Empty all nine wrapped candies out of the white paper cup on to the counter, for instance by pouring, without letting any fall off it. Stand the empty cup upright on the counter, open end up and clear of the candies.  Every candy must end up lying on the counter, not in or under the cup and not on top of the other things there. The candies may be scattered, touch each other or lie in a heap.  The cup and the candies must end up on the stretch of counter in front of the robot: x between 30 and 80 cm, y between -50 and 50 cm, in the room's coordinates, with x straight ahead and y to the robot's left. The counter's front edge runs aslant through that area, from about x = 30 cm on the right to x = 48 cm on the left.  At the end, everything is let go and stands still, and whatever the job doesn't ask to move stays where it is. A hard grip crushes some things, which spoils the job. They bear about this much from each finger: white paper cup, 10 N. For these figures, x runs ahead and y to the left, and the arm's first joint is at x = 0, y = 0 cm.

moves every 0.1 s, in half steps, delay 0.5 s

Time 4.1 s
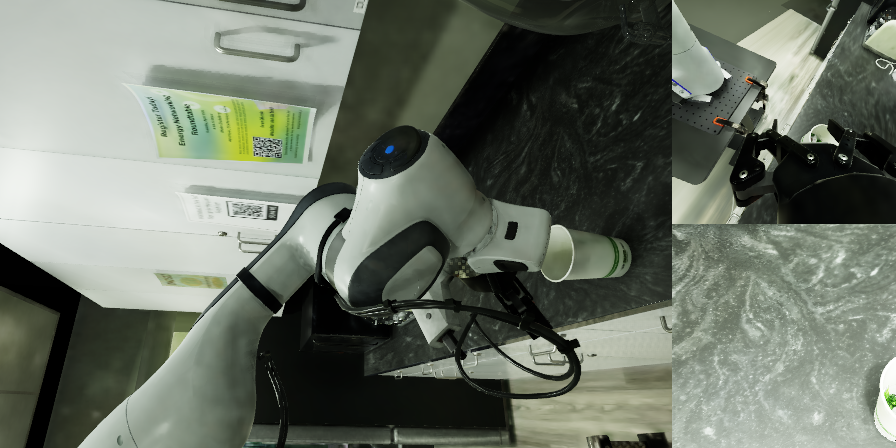C508 R365589302431572486464483592088e361471228

R537550533492546533500
R535554533492546533500
R525538525494532525500
R519536523496530524500
R515530524497528521500
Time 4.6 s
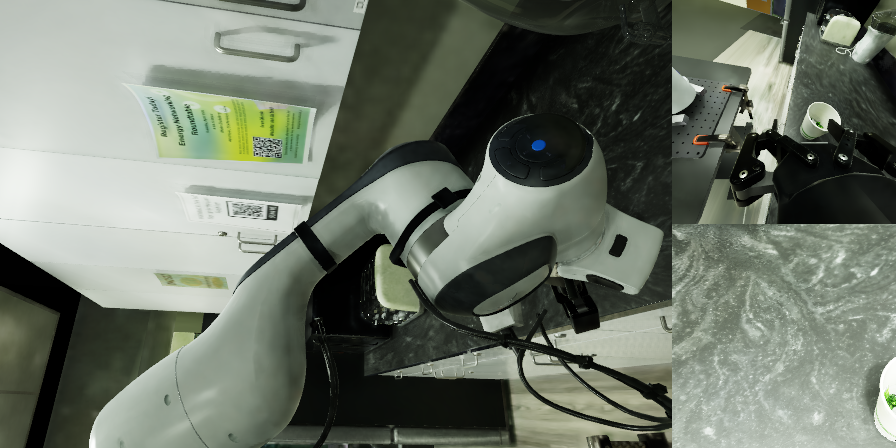C508 R374599307419558506497485599088e370477239

R512526523497528521500
R508518516499522517500
R504514514498520515500
R502510515500518514500
R500508514500516514500
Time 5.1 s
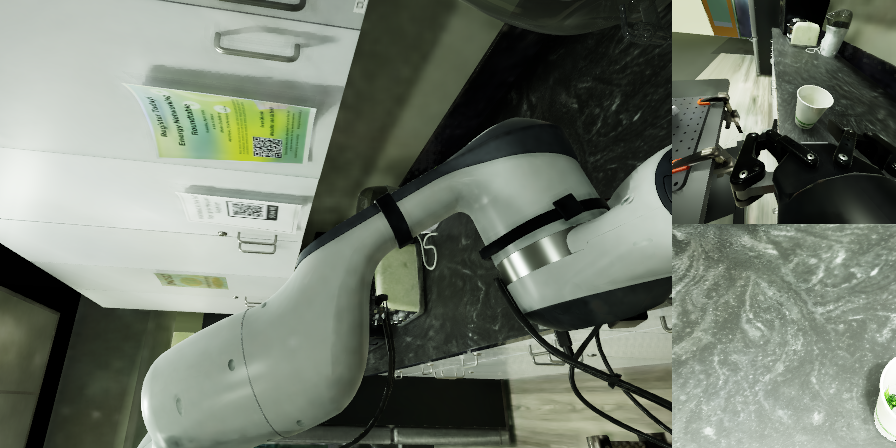C508 R379609311415547524523492597088e377484248

R497510511499516513500
R496510509499516513500
R495510510499518513500
R494508509499516513500
R494502506500512512500
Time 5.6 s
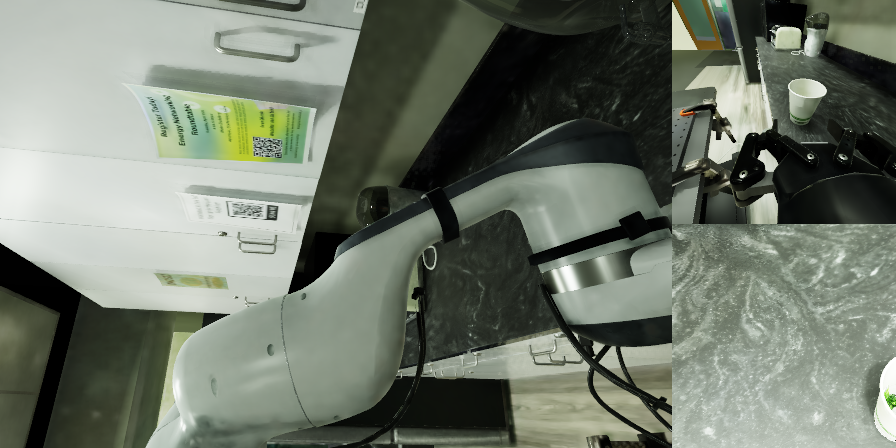C508 R380614313415541534536496593088e381488252

R495496503501508509500
R496492505501506506500
R496488505501504506500
R496488505501504506500
R498488504501504506500
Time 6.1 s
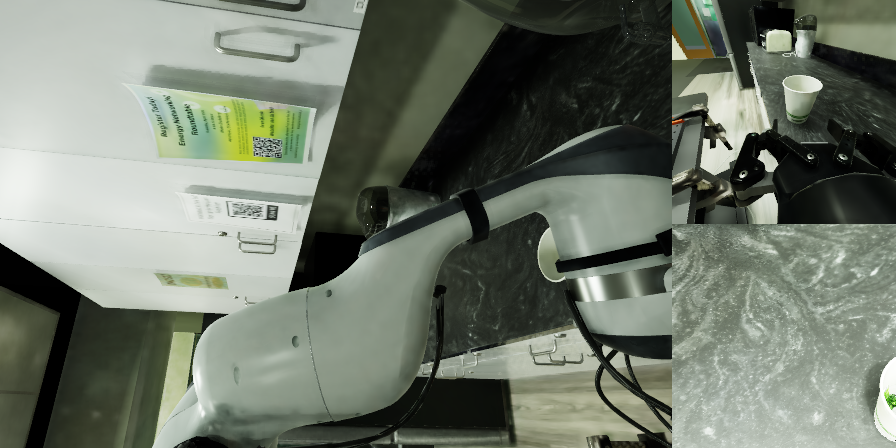C508 R379618314416537540543499590088e383490254

R499490503500504504500
R498494501
R497496499
R497498499
hold
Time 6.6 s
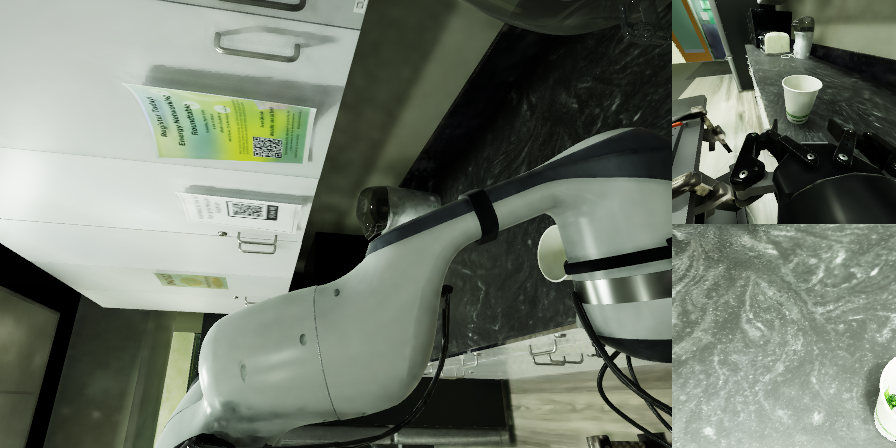C508 R379618315416536541544500590088e383491255

hold
hold
hold
R480512517
R460526534
